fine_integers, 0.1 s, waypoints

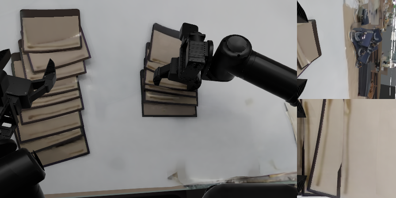R 446 -62 18, -8 2 -100, -18 -98 0, 94. L 472 338 196, 93 -24 -29, -24 -97 3, 94. Camera 151 198 863, 28 -20 -94, -6 -98 19
44617,-6168,1840,-31171,2849,1261,9440,47151,33827,19645,23815,-2698,17637,9440

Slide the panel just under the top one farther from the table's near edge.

43712,-6450,1256,-31199,2600,1011,9440,47151,33827,19645,23815,-2698,17637,9440
